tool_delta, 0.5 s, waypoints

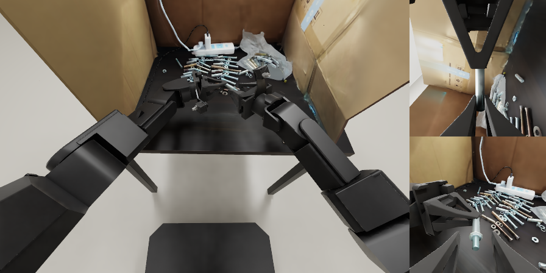R 96 408 398, -58 24 78, 80 1 60, 39. L 60 424 436, 97 -7 21, 12 97 -21, 10. Base. Camera 555, 0 87 50, 100 0 0

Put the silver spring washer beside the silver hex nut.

R497508499496498500501 L500498501500500500490 B500500500
